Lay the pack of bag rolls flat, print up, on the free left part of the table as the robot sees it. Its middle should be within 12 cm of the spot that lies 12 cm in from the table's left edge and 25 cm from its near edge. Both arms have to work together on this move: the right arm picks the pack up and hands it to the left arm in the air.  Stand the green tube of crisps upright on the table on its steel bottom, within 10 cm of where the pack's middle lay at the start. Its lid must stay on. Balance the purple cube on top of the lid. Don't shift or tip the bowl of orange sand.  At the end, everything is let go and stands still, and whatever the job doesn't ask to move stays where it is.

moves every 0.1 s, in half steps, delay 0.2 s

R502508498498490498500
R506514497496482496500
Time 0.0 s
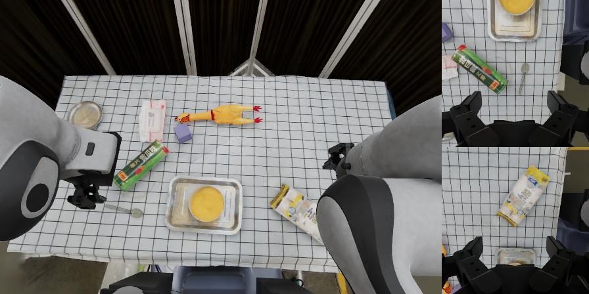C568 R559633281502600501499501400085e556551161 L434638285501600498497498400085e432550168

R515536490491456491500
R526560485486432486500
R535586478478408485500
R539604478472392485500
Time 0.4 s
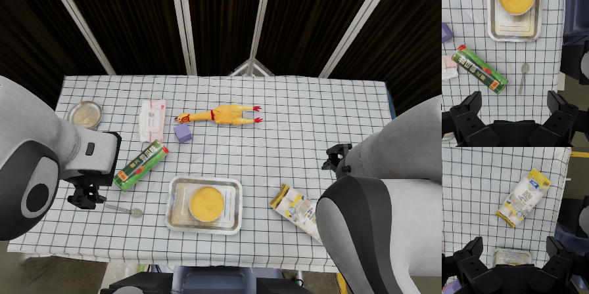C568 R560634280504600500511500401085e557551162 L434638285501600498497498400085e432550168

R541614479465384486500
R541616481461380487500
R539616480457380491500
R541614481455380493500
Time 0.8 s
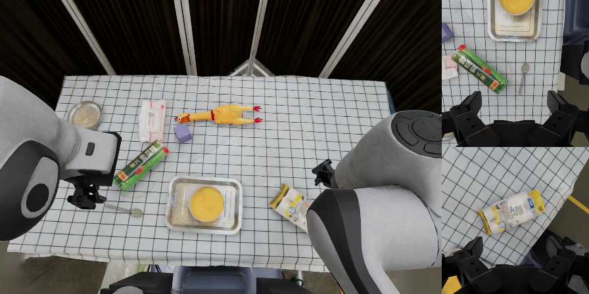C568 R566646276514599492560485421085e561549166 L434637285501600498497498400085e432550168

R541612481450380496500
R541612479448382498500
R541612479443384501500
R543612479439386503500
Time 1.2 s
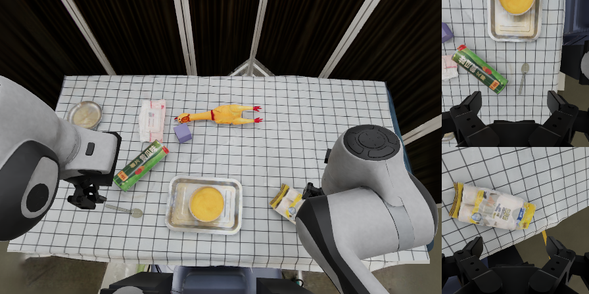C568 R572661272525595483592471475085e563545178 L434637285501600498497498400085e432550168

R543610479437390507500
R541608481437394509500
R538598482441408509500
R534586486447420508500
